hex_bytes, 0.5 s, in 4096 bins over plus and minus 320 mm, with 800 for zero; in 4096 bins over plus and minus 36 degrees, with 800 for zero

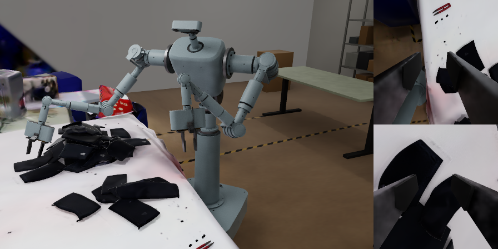R -869 796 1698, -27 93 -27, -96 -23 18, 60. L 14 601 1338, 7 97 -23, -95 0 -30, 44. Base. Head 0 66. Camera 912, 0 34 94, 100 0 0

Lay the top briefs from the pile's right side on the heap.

5559B288781D671F355138008008008008008007F4800800800800800
